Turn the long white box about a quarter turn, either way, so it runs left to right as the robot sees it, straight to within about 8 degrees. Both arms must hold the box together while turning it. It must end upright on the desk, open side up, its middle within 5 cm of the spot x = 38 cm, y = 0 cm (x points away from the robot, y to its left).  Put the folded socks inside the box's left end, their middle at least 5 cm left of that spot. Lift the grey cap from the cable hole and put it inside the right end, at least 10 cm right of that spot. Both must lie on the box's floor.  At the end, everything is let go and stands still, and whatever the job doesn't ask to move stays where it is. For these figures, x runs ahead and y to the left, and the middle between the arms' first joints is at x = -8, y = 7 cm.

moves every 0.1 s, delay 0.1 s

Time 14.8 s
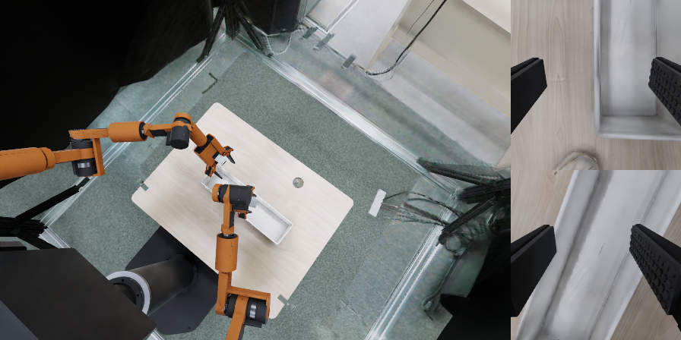C576 R497766285527596505478511403055e482705206 L471766316532592476439500421071e368694322

R528494517502479491500e503505492
R527493516502480491500e503505492
R524492513501483491500e503505493
R520493510500486492500e502503494
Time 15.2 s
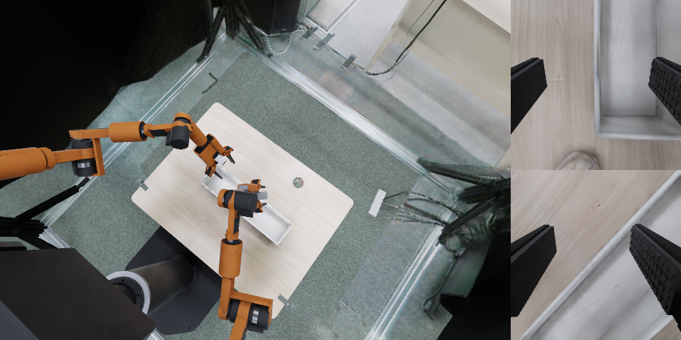C576 R509763292536591518511515402055e484707203 L471766316532592476439500421071e368694322

R514494507500489494500e502502496
R509497504500494496500e501502497
R504499501e500500500
hold
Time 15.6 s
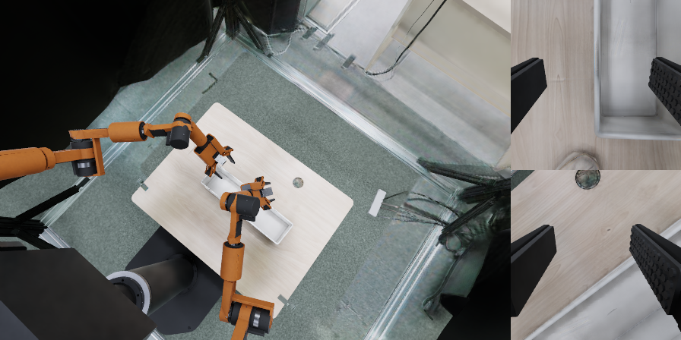C576 R514761295540588523525514404055e484708202 L471766316532592476439500421071e368694322

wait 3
R500502501499498500500e500500500
R501505504499496500500e501500500
R503509508499493500500e503501498
R504513511499489501500e504501497
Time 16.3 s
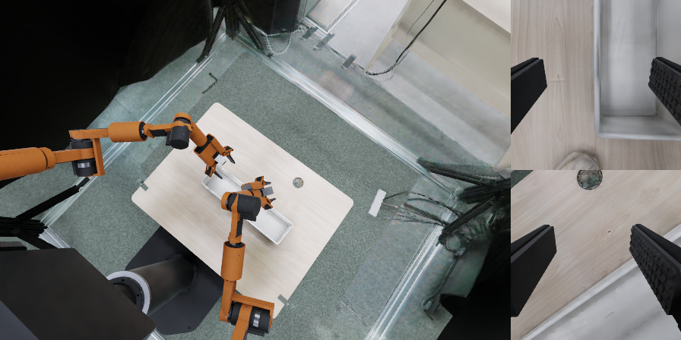C576 R515762295540588524528513405055e484708202 L471766316532592476439500421071e368694322

R506517513500486501500e506502496
R507520515500484500500e507502495
R509523516500483500500e507501496
R510523517501482500500e508501496
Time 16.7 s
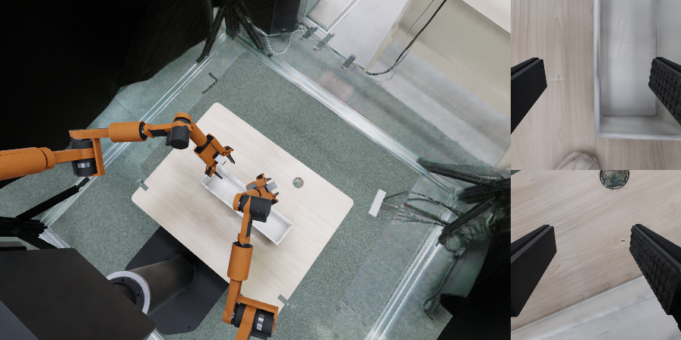C576 R517769301534589531548512413055e487709200 L471766316532592476439500421071e368694322

R512522517502482499500e509501495
R514521516503483498500e509501495
R517520515504483497500e509501494
R519518514504484496500e509501494
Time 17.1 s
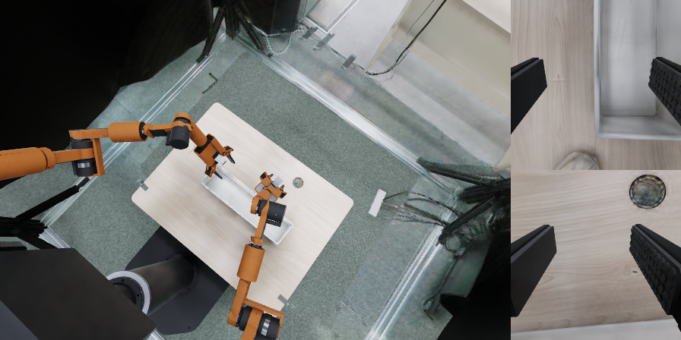C576 R522780310525587543573512433055e491709198 L471766316532592476439500421071e368694322

R521517511505486495500e509501495
R523514510505488494500e508501494
R525511507505490493500e508501495
R525509504505491493500e507501494
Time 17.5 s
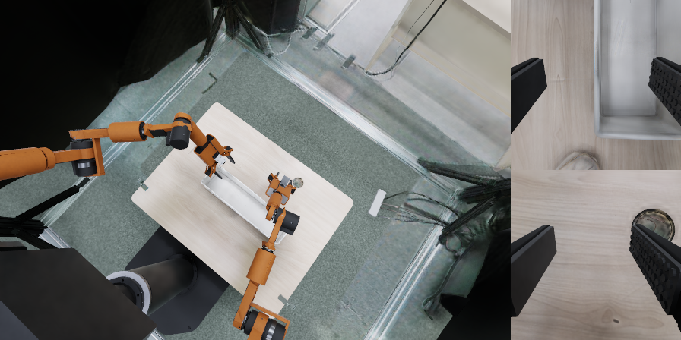C576 R531787314522582553587509451055e494710196 L471766316532592476439500421071e368694322

R524508502504493493500e507501495
R521507501503495494500e506500496
R519504500503497495500e505500497
R515503499502498496500e503500497
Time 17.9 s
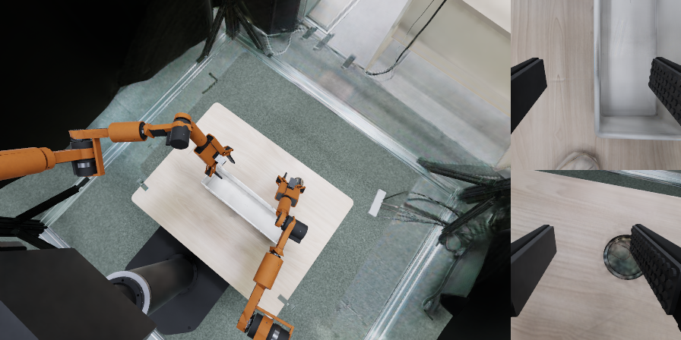C576 R539790316523577560592503460055e497710194 L471766316532592476439500421071e368694322

R508502499501499497500e502500499
R503501500e501500499
hold
hold
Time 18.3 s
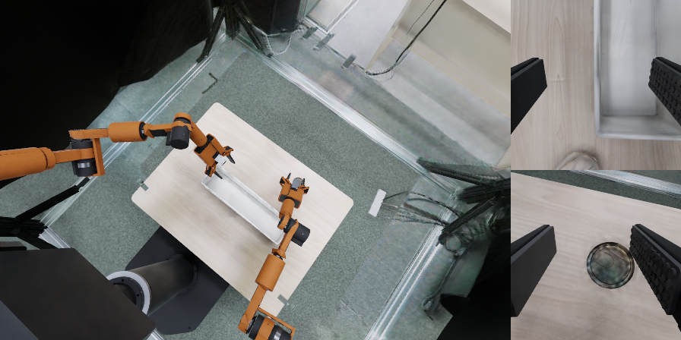C576 R544791316525574562592500462055e498710193 L471766316532592476439500421071e368694322

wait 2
R503503500
R505506500
R505507501
R505507501
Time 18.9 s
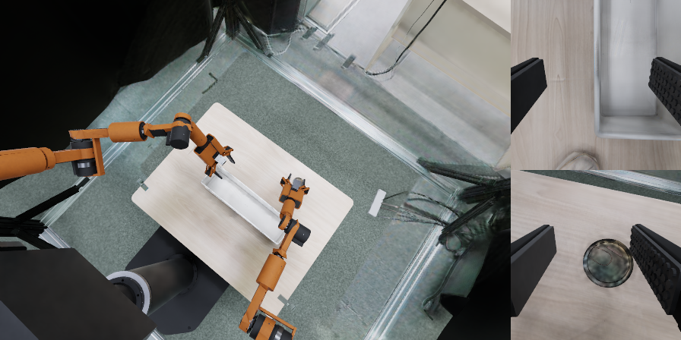C576 R545793315525575562592501461055e499710194 L471766316532592476439500421071e368694322

R506507501
R505506501
R504505501
R504505501
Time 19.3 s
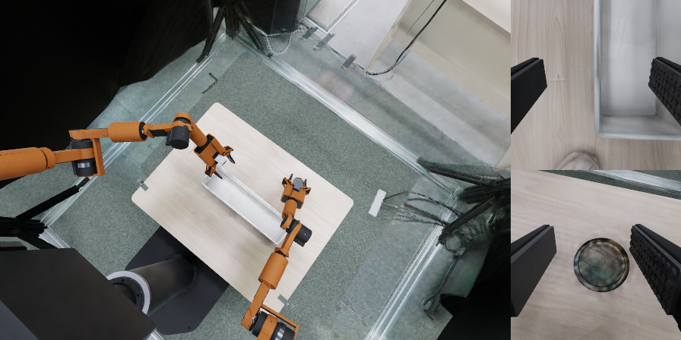C576 R547796316525575562592501461055e500708196 L471766316532592476439500421071e368694322

R504504501500499500500
R503503501
R503504500
R501503499
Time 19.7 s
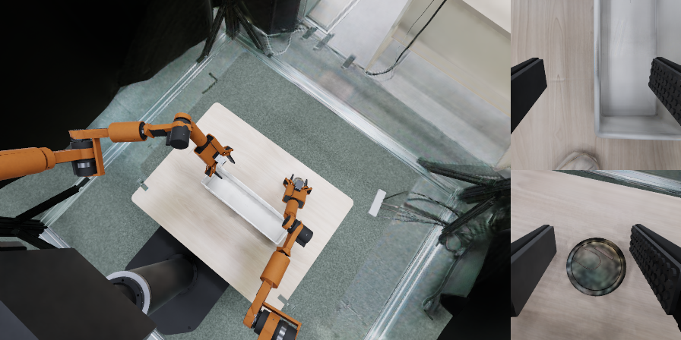C576 R548798316525575562593501462055e501707197 L471766316532592476439500421071e368694322

R499502498
R499503498
R499503498
R500502498
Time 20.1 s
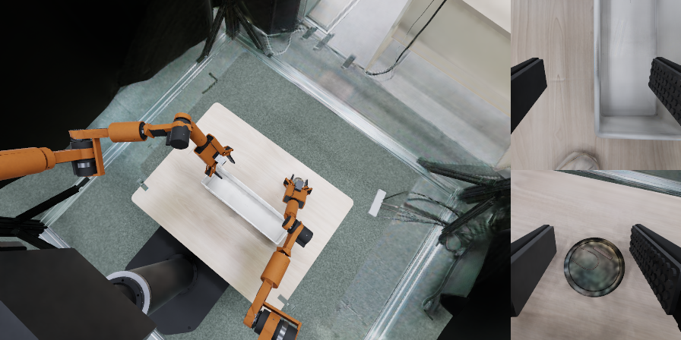C576 R548798316525574562593501462055e502707197 L471766316532592476439500421071e368694322

R500502498
R499502498
R499502498
R500502498
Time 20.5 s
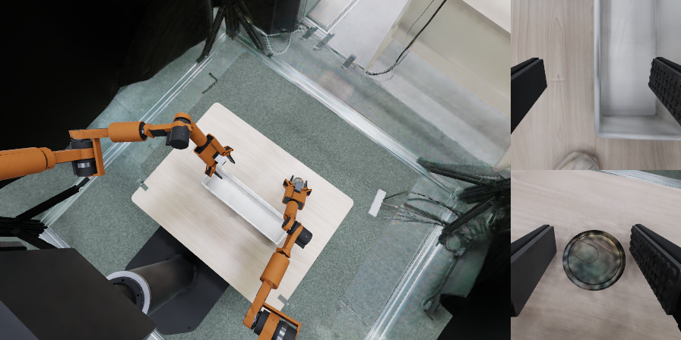C576 R548799315525575562593501462055e501707197 L471766316532592476439500421071e368694322

R500502499
R499502499
R499502498
R499502498
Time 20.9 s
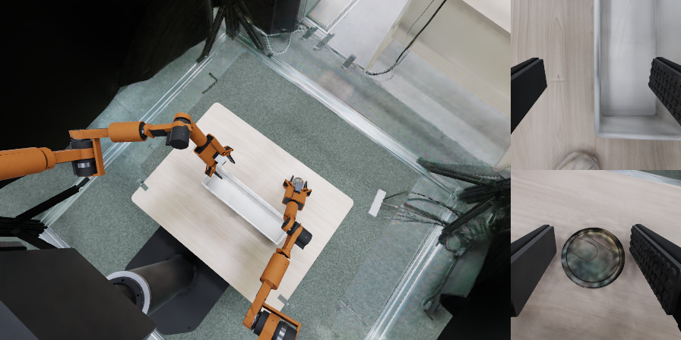C576 R548800314525574562593501462055e501707196 L471766316532592476439500421071e368694322

R499502498
R499502498
hold
hold
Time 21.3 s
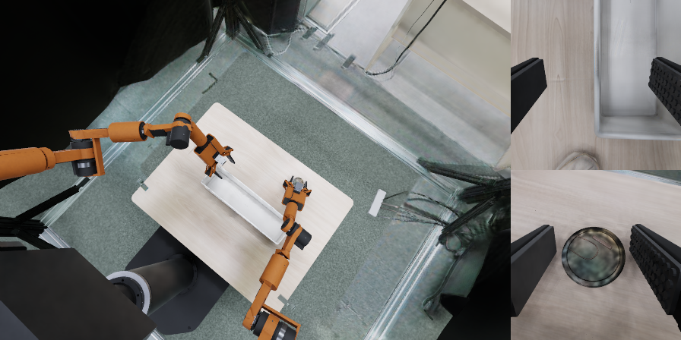C576 R548800314525574563592501462055e501708196 L471766316532592476439500421071e368694322

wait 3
R500500499500500500495
R500500498500500500495
R499500498500500501495
R499500498500500501495
R500500498500500500495
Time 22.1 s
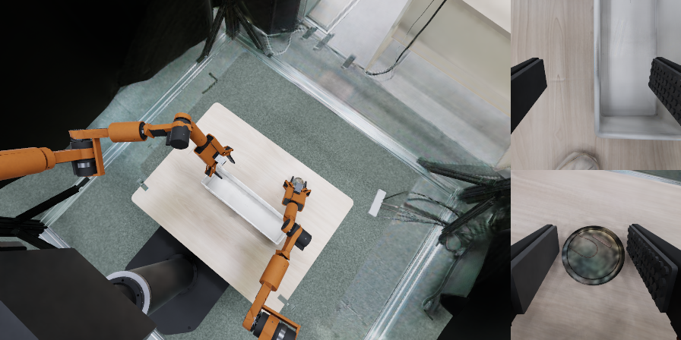C576 R548799314525574563593501462051e501708195 L471766316532592476439500421071e368694322

R499501498500500500495
R499501499500501500495
R500500500500501500495
R500500499499500500495
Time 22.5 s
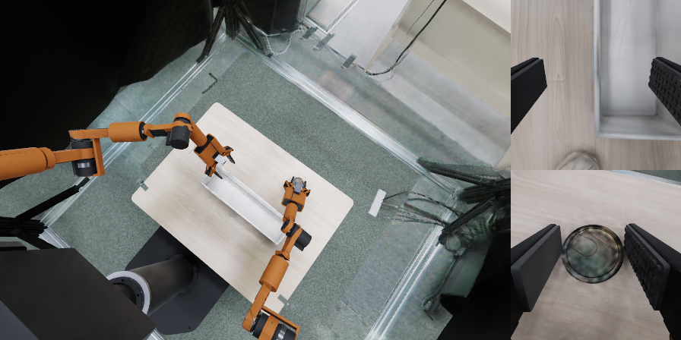C576 R548799314525574563593501462047e501709194 L471766316532592476439500421071e368694322

R500501499500500500495
R500501499500500500495
R500500499500500501495
R499501499500500501495
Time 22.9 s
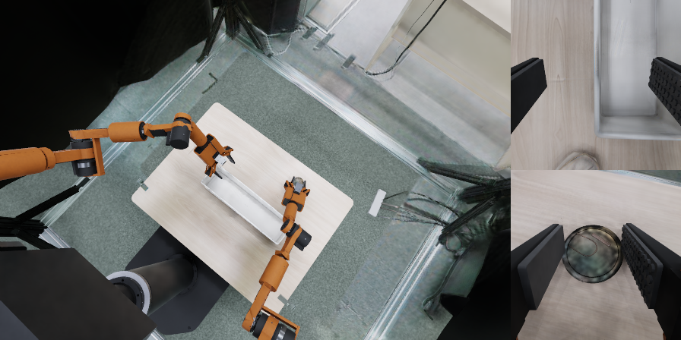C576 R548799314525574563593501462043e500709194 L471766316532592476439500421071e368694322

R500501499500500500508
hold
hold
R500499500
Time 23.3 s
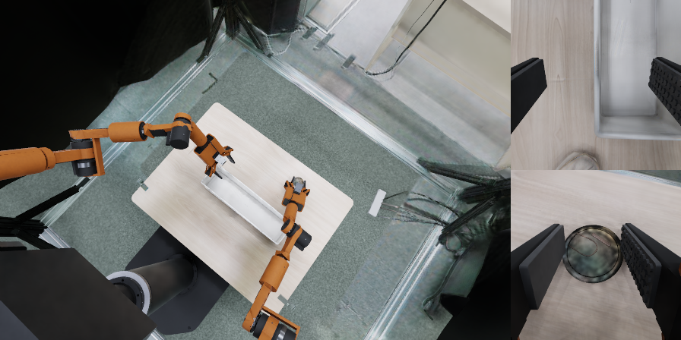C576 R548799314525574563593501463042e501709194 L471766316532592476439500421071e368694322

R500497502
R501496502
R501497502
R501495501
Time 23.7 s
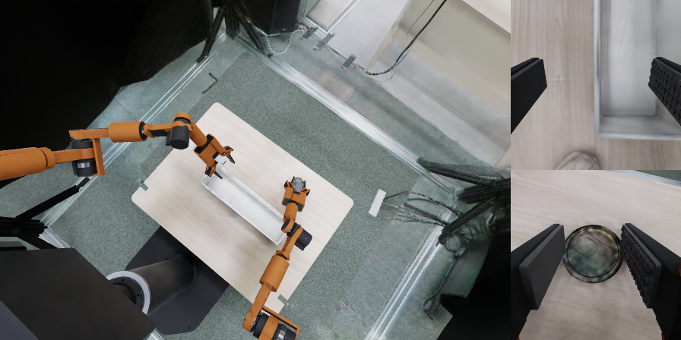C576 R547799314524574563593501463042e501709194 L471766316532592476439500421071e368694322

R500494501
R500494500
R500493500
R501492500
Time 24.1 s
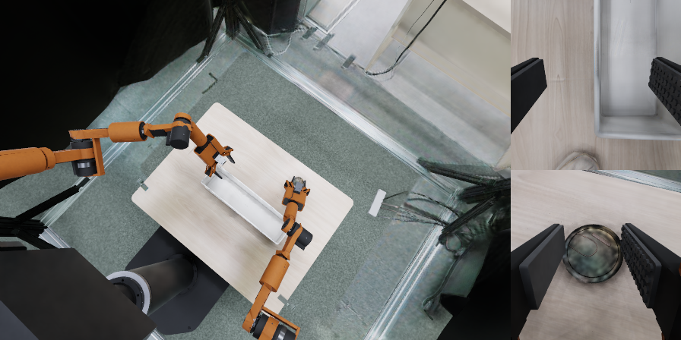C576 R547797314524574562593500463042e501709194 L471766316532592476439500421071e368694322

R501490500
R500494500
hold
hold
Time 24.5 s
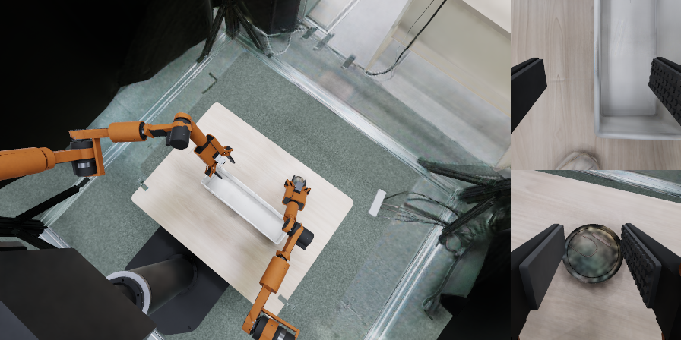C576 R547794314524574562593500463042e500710193 L471766316532592476439500421071e368694322

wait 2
R504499497
R507498494
R506499495
R505500495
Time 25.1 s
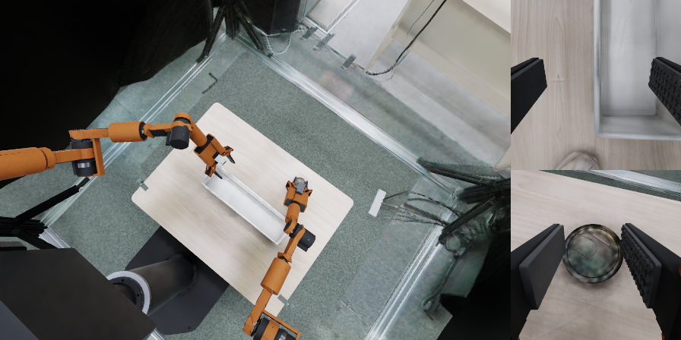C576 R549794312525574562593501463042e501710191 L471766316532592476439500421071e368694322

R505500495
R505500495
R505500495
R505500495
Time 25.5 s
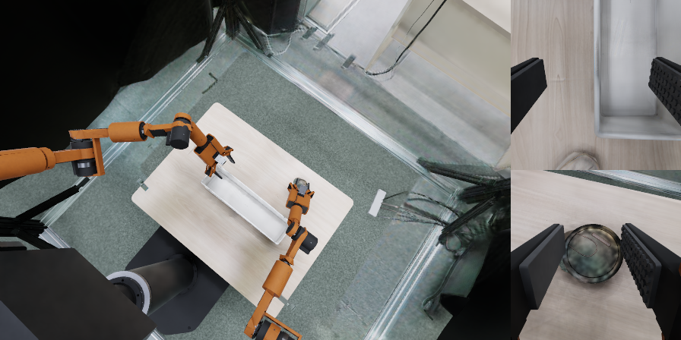C576 R551794310525574562593501463042e502711189 L471766316532592476439500421071e368694322

R504500496
R503500496
R504500496
R504501497
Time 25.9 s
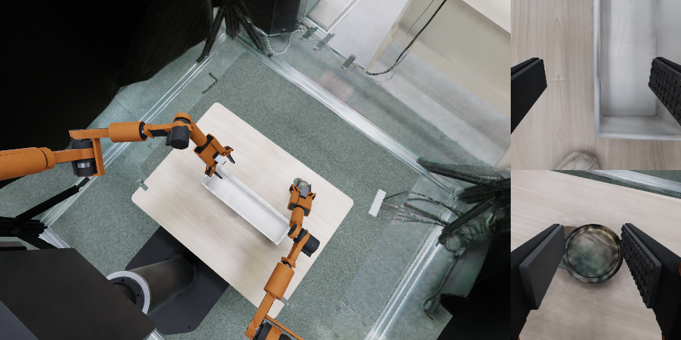C576 R553794308525574562593501463042e503711188 L471766316532592476439500421071e368694322

R503502498
R502501498
R502501498
R502501499
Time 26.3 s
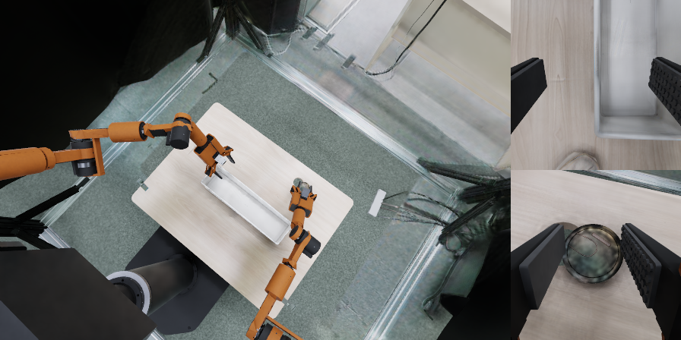C576 R553795307524575562593501463042e503711187 L471766316532592476439500421071e368694322

R501501499
R502501498
R502500499
R501500499
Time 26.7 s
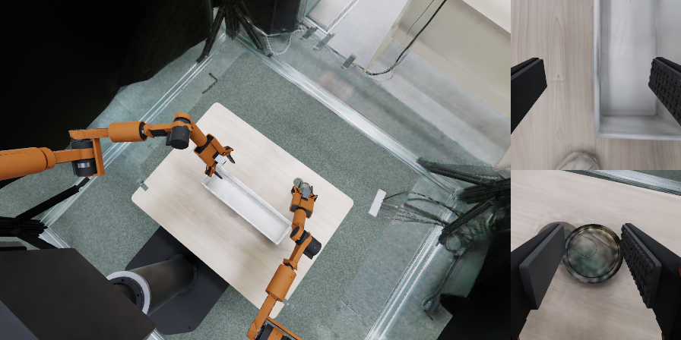C576 R554795307524575562593501463042e504711187 L471766316532592476439500421071e368694322

R500502499
R501503500
R501502500
R500500500500500500522
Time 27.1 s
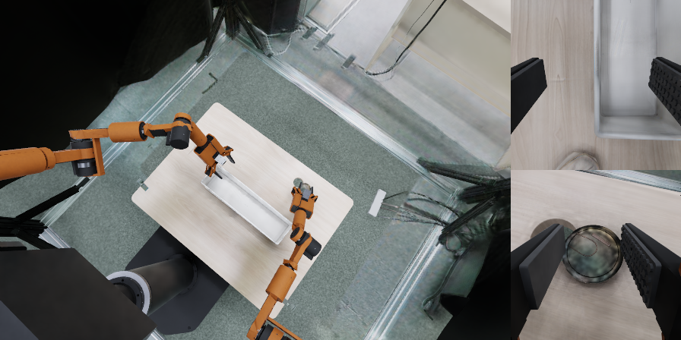C576 R555796306525574562593501462042e504711187 L471766316532592476439500421071e368694322

R500500500500500500522
R500500500500500500517
hold
hold
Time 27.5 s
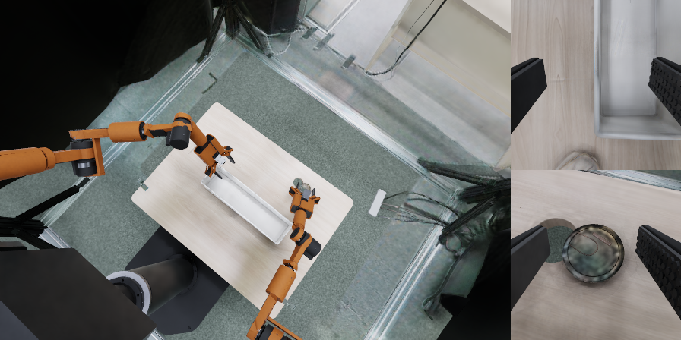C576 R555796306524574562593501462063e504711187 L471766316532592476439500421071e368694322

hold
hold
R500498500
R500497500
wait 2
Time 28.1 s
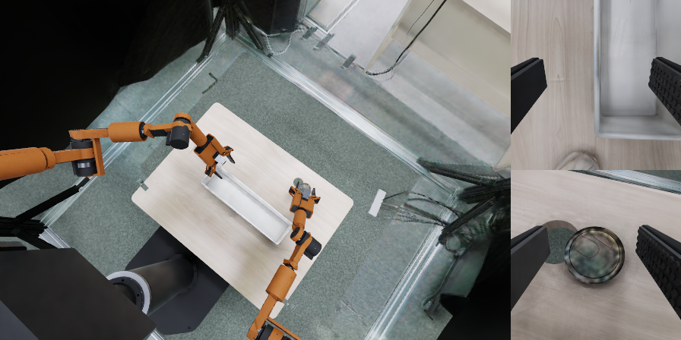C576 R554795307524574562593501463063e504711187 L471766316532592476439500421071e368694322

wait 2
R500502499494500502500
R500505498489501505500
R500504498488500505500
R499503500487500505500
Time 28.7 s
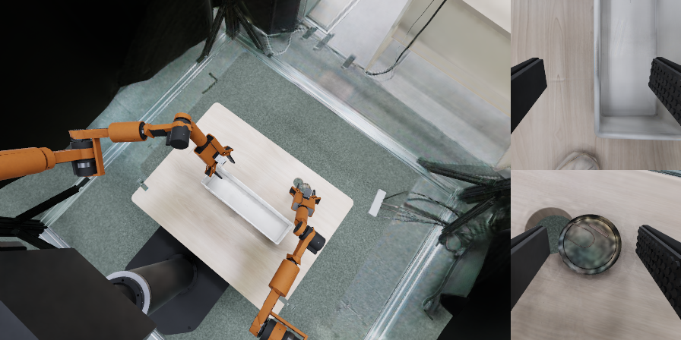C576 R555797305521582553592501462063e506707193 L471766316532592476439500421071e368694322

R500505499487500505500
R500502500488500505500
R500500501493500503477
R500497503499500500477
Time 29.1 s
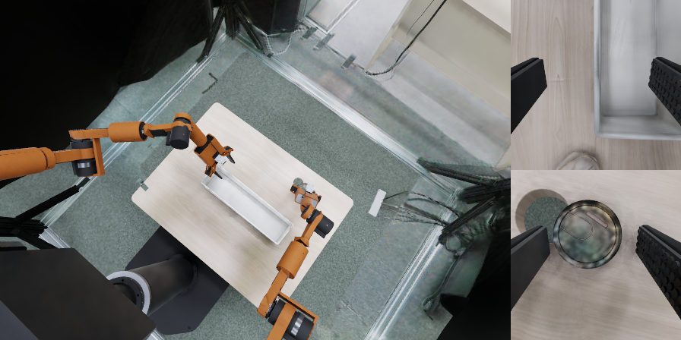C576 R554800304515591538592501461063e511697206 L471766316532592476439500421071e368694322

R500500501500500500484
R500501499500500500493
R500500500500500500493
R500501499500500500493
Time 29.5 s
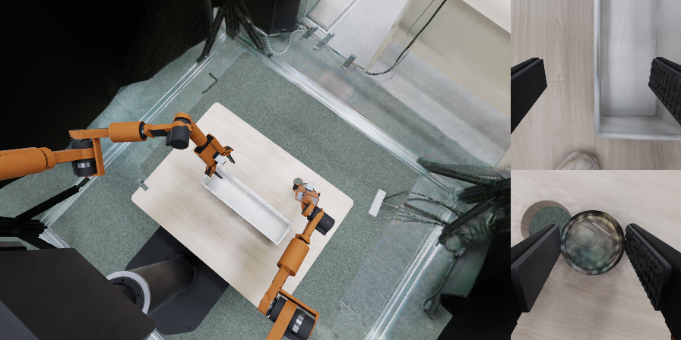C576 R555798305515591538592501461048e511695208 L471766316532592476439500421071e368694322

hold
hold
R500496500
R500492500
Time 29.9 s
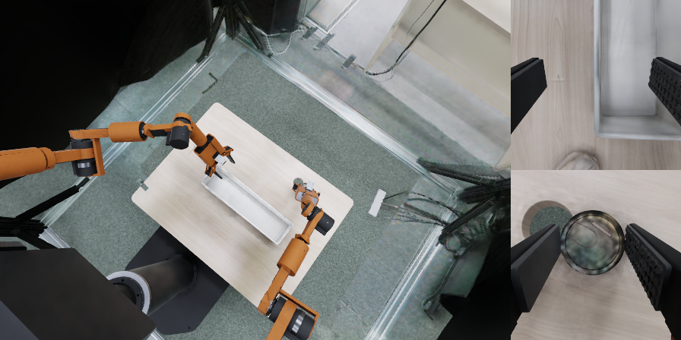C576 R554798305515591538592501461048e511696207 L471766316532592476439500421071e368694322

R499476499
R499462497
R497456492
R497451490
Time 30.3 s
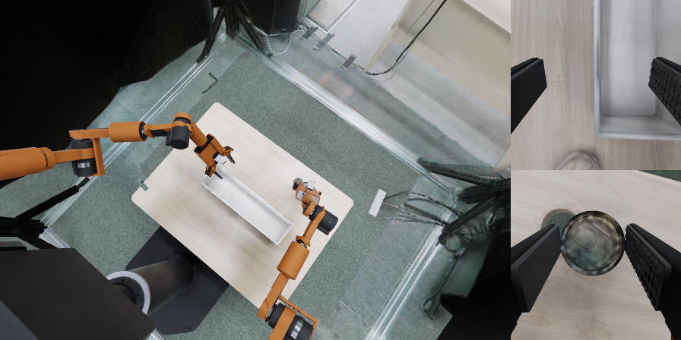C576 R553786304515591538592501462048e511699202 L471766316532592476439500421071e368694322

R494452483
R491456477
R491466477
R492472481
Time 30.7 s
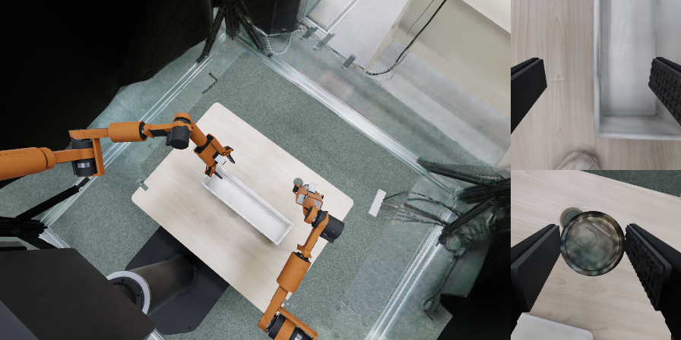C576 R550766297515591538592500462048e512704195 L471766316532592476439500421071e368694322

R496487488
R500497497
hold
hold
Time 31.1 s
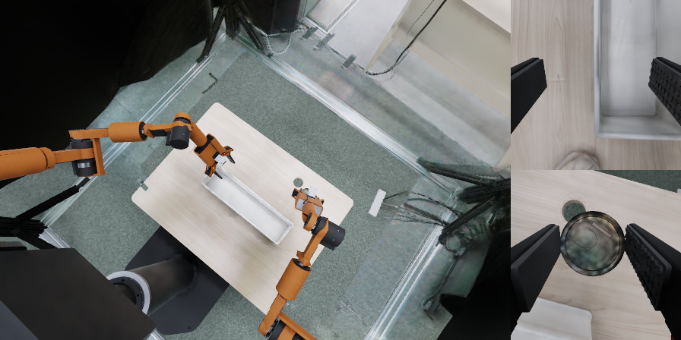C576 R549761293515592537592500462048e511706192 L471766316532592476439500421071e368694322

hold
R488503495498501501490e493503499
R459509480494505503490e476512496
R430512463491510505490e457520492
R418510451490514506490e446522488
R428504451491515505490e449517488
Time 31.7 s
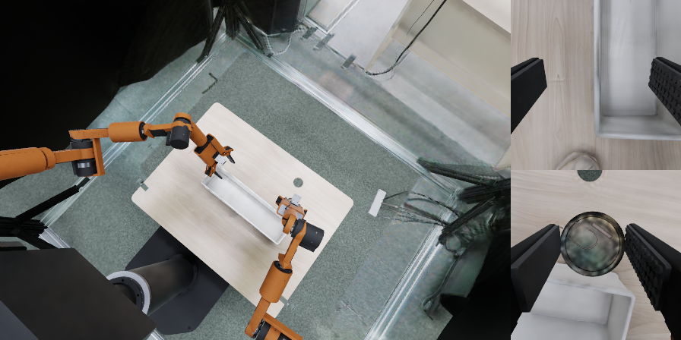C576 R530764281514595527587501450048e501711189 L471766316532592476439500421071e368694322

R453500466494510504490e465510492
R482500487498504502490e486503497
R496501497
hold
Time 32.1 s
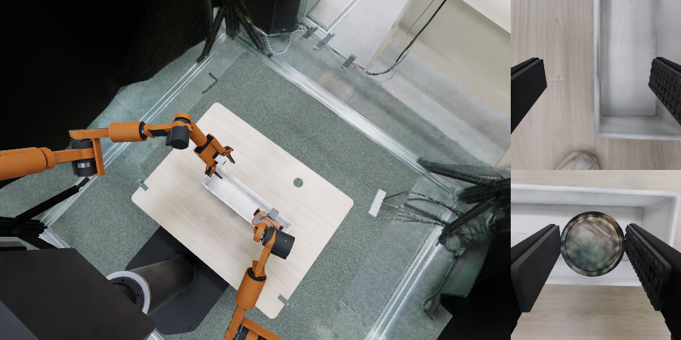C576 R513765269512598518580501440048e487715186 L471766316532592476439500421071e368694322

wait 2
R502514502e497502497
R503545502e490505490
R502568497500501500490e485508484
R499558493e487506486
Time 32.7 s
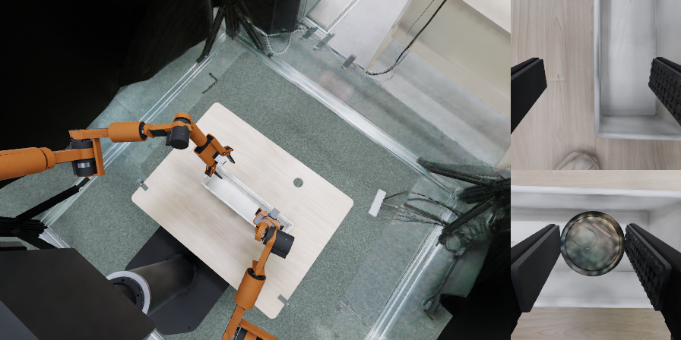C576 R515777270513597518580501439048e486716184 L471766316532592476439500421071e368694322

R499526495e494503494
R499506499
hold
hold
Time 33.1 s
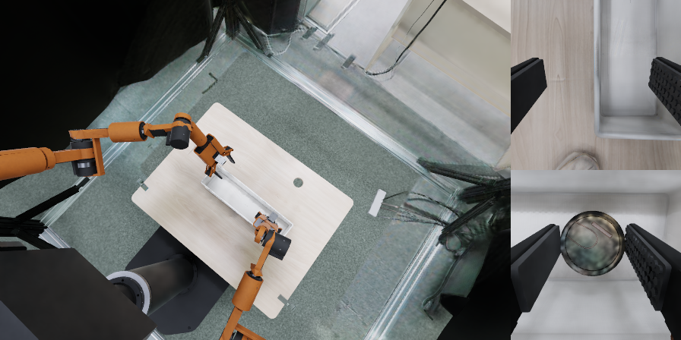C576 R514788268513598518579501439048e482718180 L471766316532592476439500421071e368694322

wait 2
R500506500
R500511500499501500490
R500513500
R500510500
R500508500
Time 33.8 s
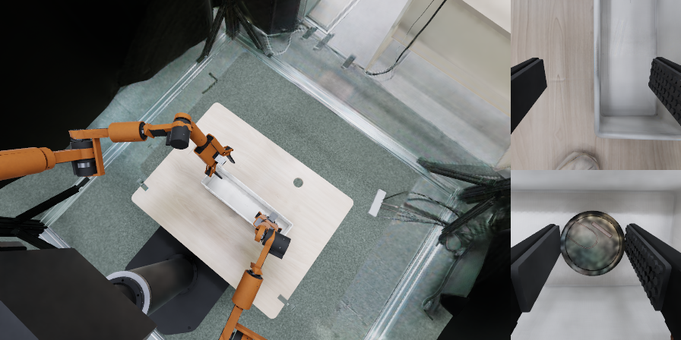C576 R514792268513598517579500439048e482718181 L471766316532592476439500421071e368694322

R500508500
R500505500500500500514
R500501500500500500509
R500501499500500500507
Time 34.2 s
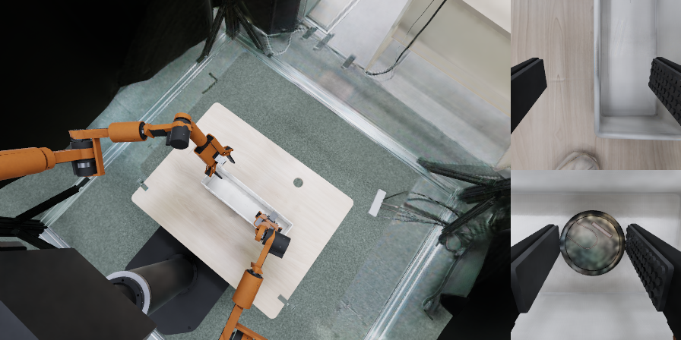C576 R515794269513598517579500439052e482718181 L471766316532592476439500421071e368694322

hold
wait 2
R500496500
R500492500
R500473500
